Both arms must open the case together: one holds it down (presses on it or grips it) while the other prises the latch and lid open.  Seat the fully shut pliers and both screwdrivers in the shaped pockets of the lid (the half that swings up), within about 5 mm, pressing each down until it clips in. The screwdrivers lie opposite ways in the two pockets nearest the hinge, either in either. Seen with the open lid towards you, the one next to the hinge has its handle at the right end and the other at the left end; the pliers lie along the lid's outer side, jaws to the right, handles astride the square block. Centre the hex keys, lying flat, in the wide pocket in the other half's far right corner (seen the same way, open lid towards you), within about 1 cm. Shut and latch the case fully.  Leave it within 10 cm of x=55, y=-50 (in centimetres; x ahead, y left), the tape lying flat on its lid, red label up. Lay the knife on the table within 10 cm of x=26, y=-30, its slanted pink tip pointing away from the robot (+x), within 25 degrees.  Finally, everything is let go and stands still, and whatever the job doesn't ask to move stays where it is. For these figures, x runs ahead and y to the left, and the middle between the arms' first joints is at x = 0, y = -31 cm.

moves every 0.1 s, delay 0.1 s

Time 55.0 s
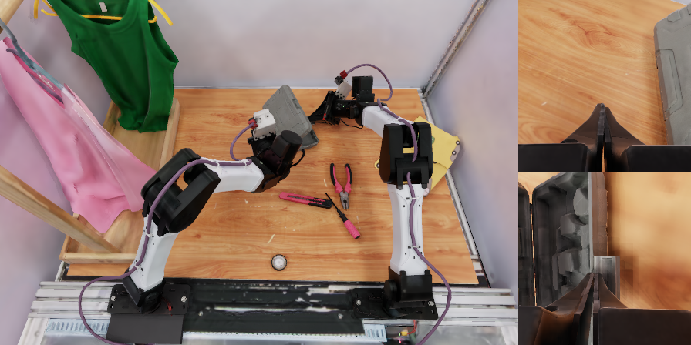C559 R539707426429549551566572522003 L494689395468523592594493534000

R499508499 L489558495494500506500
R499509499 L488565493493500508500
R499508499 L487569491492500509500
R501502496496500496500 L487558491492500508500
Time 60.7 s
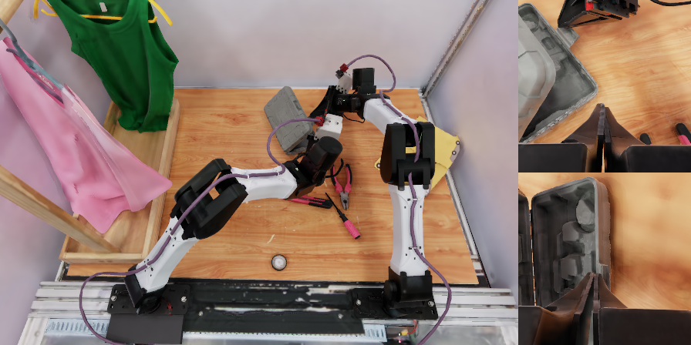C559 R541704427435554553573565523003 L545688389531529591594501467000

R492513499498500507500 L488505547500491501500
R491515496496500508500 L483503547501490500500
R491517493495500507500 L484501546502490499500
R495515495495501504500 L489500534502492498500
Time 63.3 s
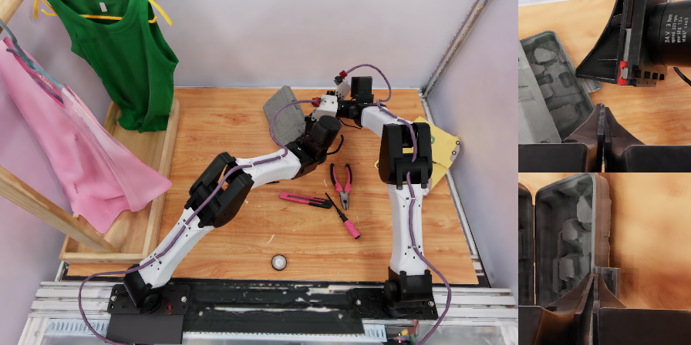C559 R538707427429547552565573523003 L542689407519527595598501481000

R503514497497501497500 L458491488499478502500
R505514498497502497505 L455488483498478502500
R506514499497502496505 L454484479498479502500
R507515499497502496505 L454480478498479501500
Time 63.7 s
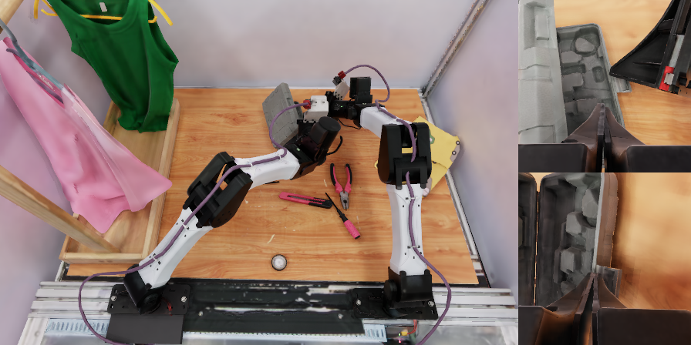C559 R537707426428547551564574523003 L532689407499526597600501500000

R507515499497502496500 L455480477498480501500
R507515499497502496500 L459480476499482500500
R507515499497502496500 L461480476499485499500
R507514499497502496500 L460483475499489499500
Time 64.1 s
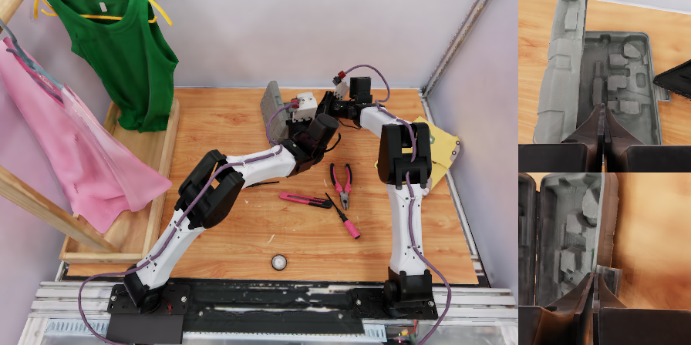C559 R537707426428547551564574523003 L520684404481525595598500520000

R507515499497502496500 L459486474500493499500
R507515499497502496500 L458493476500497498500
R507515499497502496500 L461497479502500497500
R507515499497502496500 L467505482503501495500
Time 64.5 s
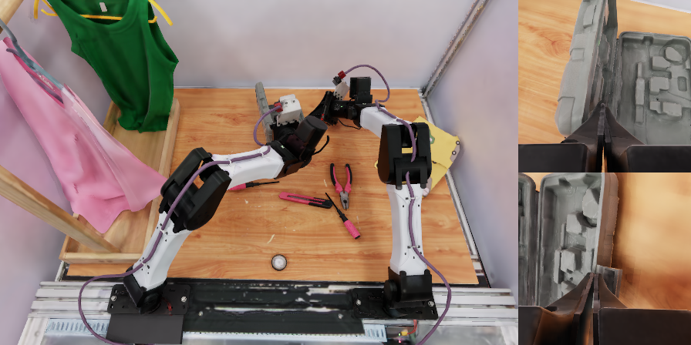C559 R537707426428547551564574523003 L507683399472525592596501529000

R507515499497502496500 L472512483503502496500
R507515499497502496500 L479522484502503497500
R507515499497502496500 L485528485501504497500
R507514499497502496500 L495519487501505497500
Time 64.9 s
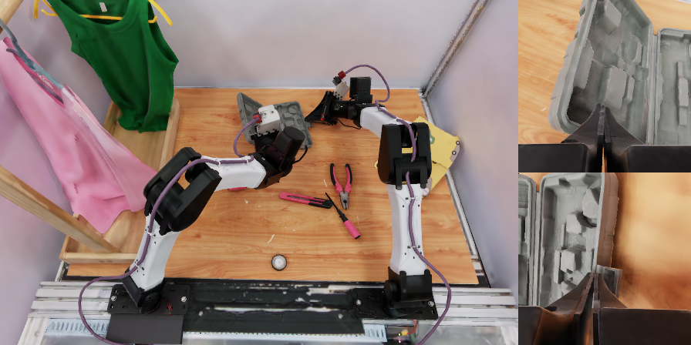C559 R537707426428547551564574523003 L493690396468524592594499533000

R507515499497502496500 L500522489500506498500
R507515499497502496500 L504529490499506499500
R507515499497502496500 L505538489497506500500
R507515499497502496500 L505547489495506502500
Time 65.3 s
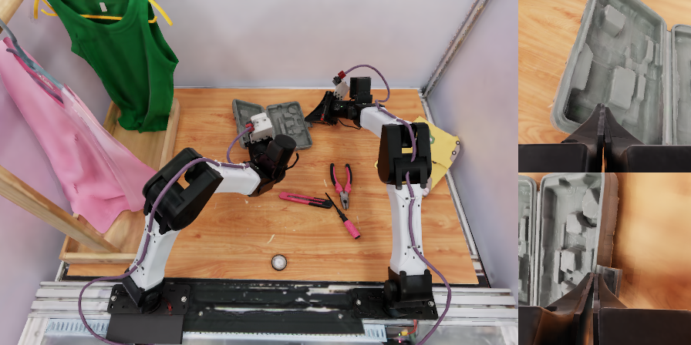C559 R537707426428547551564574523003 L491693395468522592594495533000

R507515499497502496500 L504552487493506504500
R507515499497502496500 L504552486492506505500
R510507496495502493500 L505539487493506504500
R513500493493503491500 L506528488494506502500
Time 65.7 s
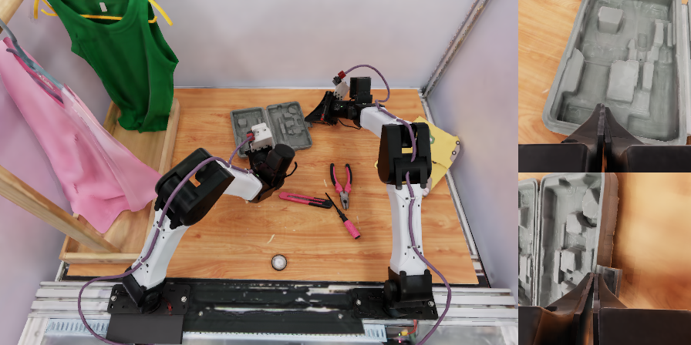C559 R537707426428547551564574523003 L491703395468522592594498534000

R514485493494503488500 L505515484492508504500
R513469495496503487500 L504505481490509506500
R510454500501502487500 L504489478490510507500
R507438506507502489500 L504473476490511507500
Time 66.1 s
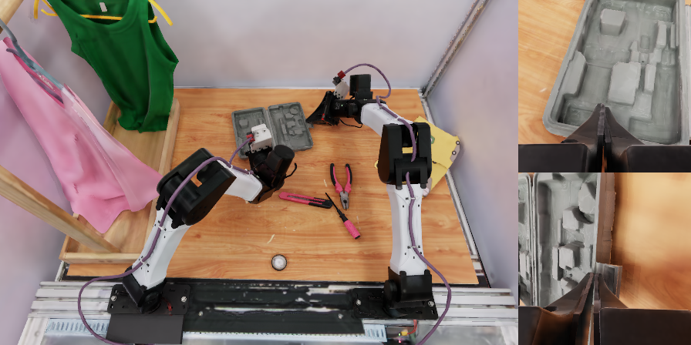C559 R539707424431556547569571516004 L490704394468523592594499533000

R505438509510501492500 L506469479493511504500
R503439511513500496500 L509472482495510502500
R501440511514500498500 L510485484495509501500
R500440512514499499500 L509499483494509503500
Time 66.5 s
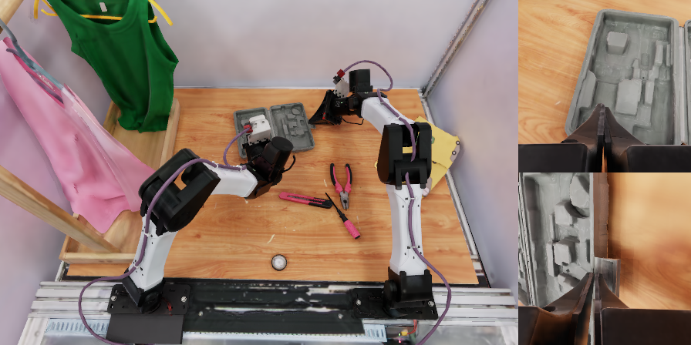C559 R540707423436562545573567513004 L490692394470523593595498531000

R499440513515499499500 L509502483494508503500
R499440513515499499500 L510498484495508502500
R498442513515499500500 L510494484496508501500
R497447512513499501500 L510492485496508501500
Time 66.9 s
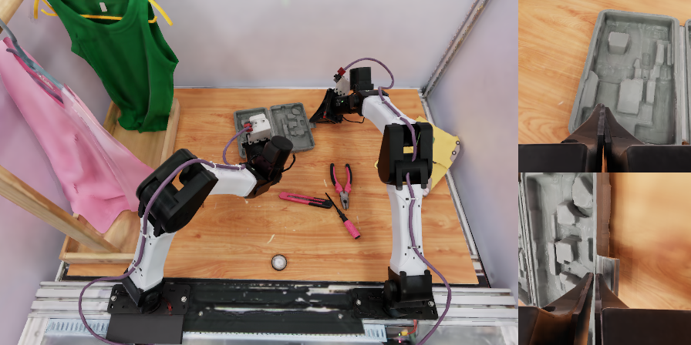C559 R541704424437562547575565514004 L490692393470524593595500531000

R497460509510499501500 L510494485496508501500
R497479505505499501500 L510498486496508501500
R497499500 L510501486496508502500
R498511498 L510502486495508502500
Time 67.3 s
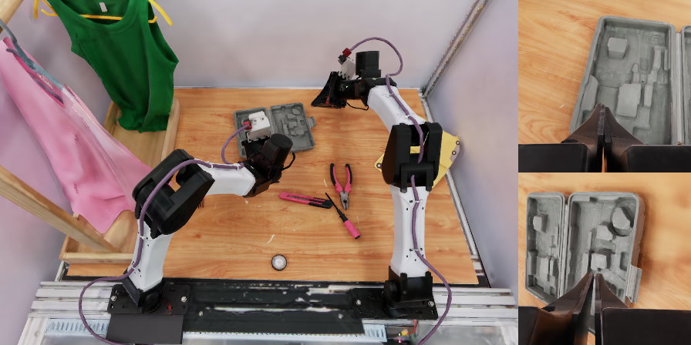C559 R541689427437556554575563523004 L490689393471523593595499530000

R498513497 L510502486496508501500
R498513497 L510502486496507501500
R498513497 L509501487496506501500
R499512497 L509501490497505501500
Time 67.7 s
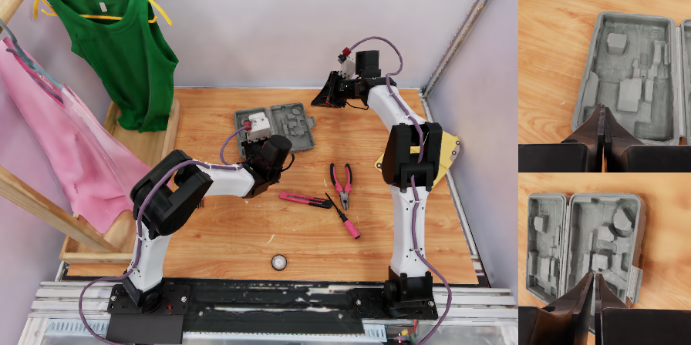C559 R541689427437556554574563523004 L490690392473525593596501528000

R499512497 L505502494498503500500
R499512498 L501504497
R500512498 L498503500
R500511498 L498501501
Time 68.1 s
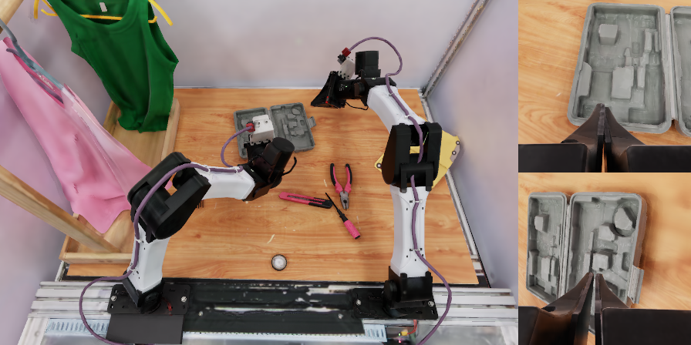C559 R540689427436556553574563523004 L492690389477527593597502523000

R500509498
R500504499
hold
R500497501
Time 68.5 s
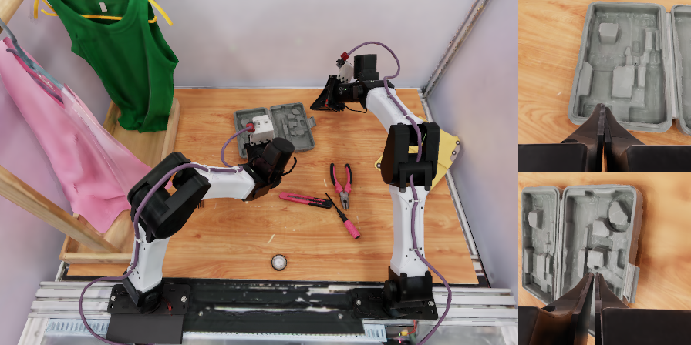C559 R540692426436557552574564521004 L492690389477527593597502523000

R500497501
R500497501
R500497501
R500497501
R500497501
R500497501
R500498501
R500498501
R500497501
R500497501 L492500491497502500540
R500498501 L484501482494505500540
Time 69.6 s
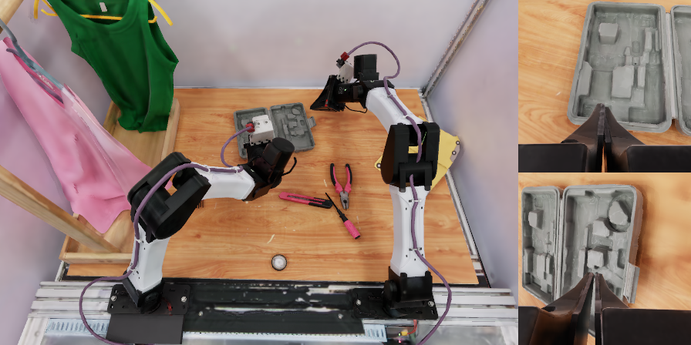C559 R540692426436557552574564521004 L492690389477527593597502523003

R500498501 L474499474491507499540
R500497501 L470493471490508498521
R500498501 L470492474491507497517
R500498501 L468498473490507498509
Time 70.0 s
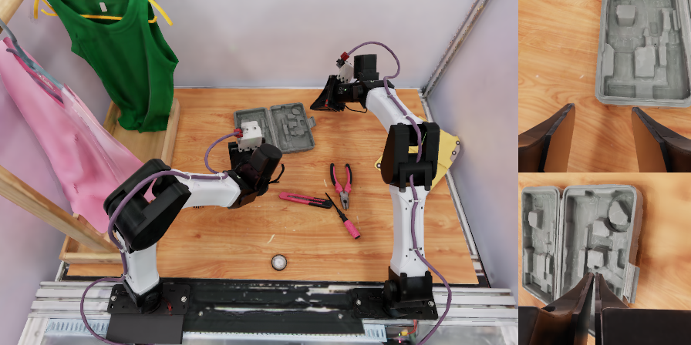C559 R540692426436557552574564521004 L484689381482533593598502519053

R500498501 L468506471489508500500
R500498501 L467510468487508501500
R500498501 L477509477490506501500
R500498501 L477506478491507500500
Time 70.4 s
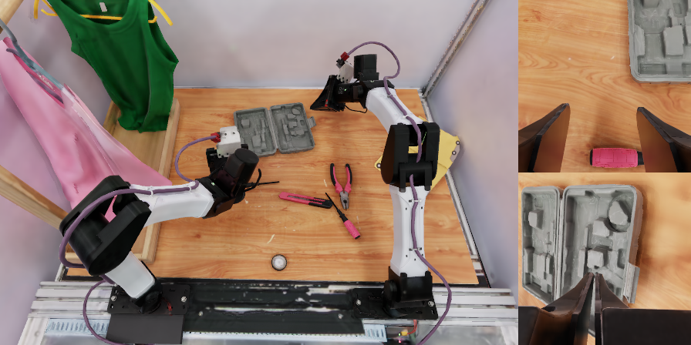C559 R540692426436557552574564521004 L473687373487540591599501514058

R500498501 L474507476492508499500
R500498501 L469510473491508500500
R500498501 L468513473491508500500
R500498501 L474517476492508500500
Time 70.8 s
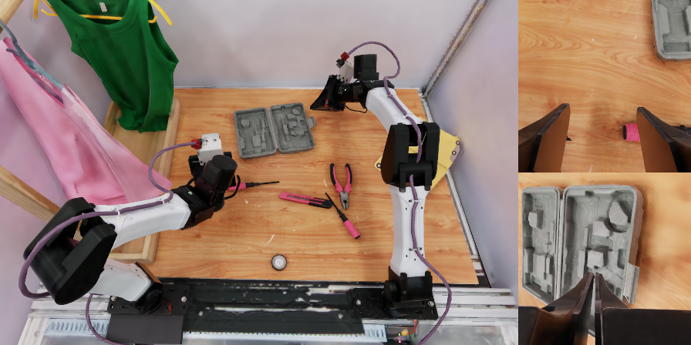C559 R540692426436557552574564521004 L464687366492544589599498510058

L476525477491508502500
L481526480491507503500
L486520485493505502500
L489516489494504502500
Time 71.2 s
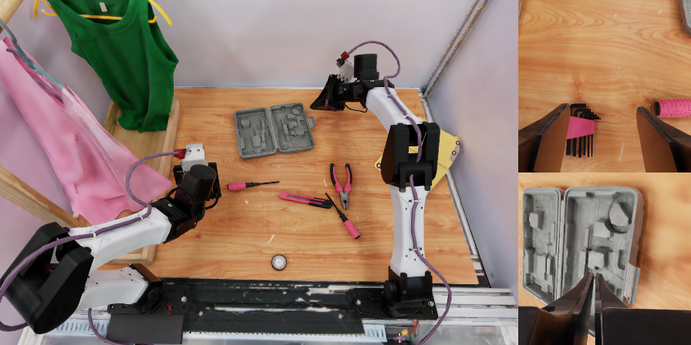C559 R540692426436557552574564522004 L456692360495549587600498507058

L489515490495503502500
L490513492496502502500
L492512493496502502500
L493510494497502502500
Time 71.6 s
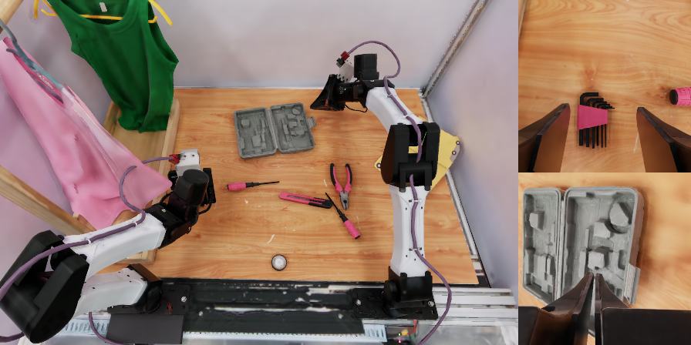C559 R540692427436557552574564522004 L452695357495552586600498507058

L493509495497502502500
L493509495497502502500
L494507496498502501500
L497506498
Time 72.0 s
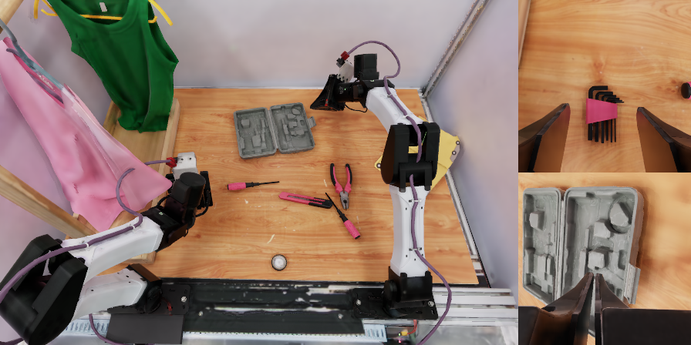C559 R540692427436557552574564522004 L450697355494553585600499507058

L499505499
L501503500
L501503501
L501503501
L501502501
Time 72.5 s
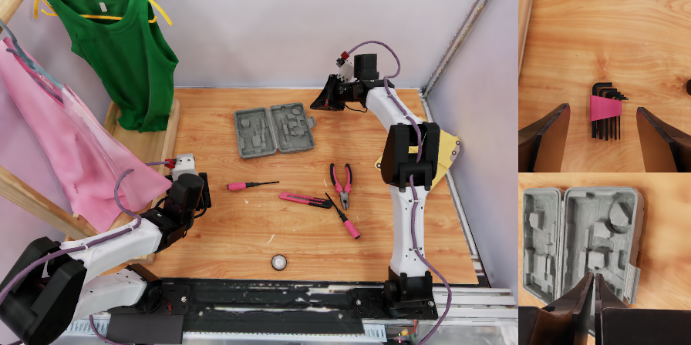C559 R540692427436557552574564522004 L449697355494553584600499507058

L501502500
L501502500
L500502500
L500502500
